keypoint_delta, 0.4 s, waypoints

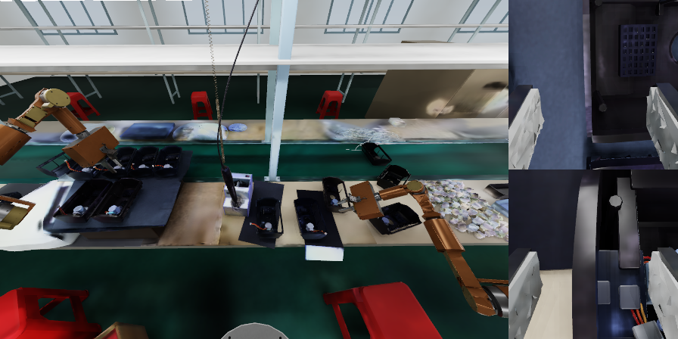R 424 677 453, -65 73 18, 14 -12 98, 34. L -590 460 506, 19 98 -4, 0 -4 -100, 33. Base. Camera 741, 0 69 73, 100 0 0

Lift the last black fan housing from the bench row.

R500500501503496534494504468 L499497500501500497501501506 B500500500
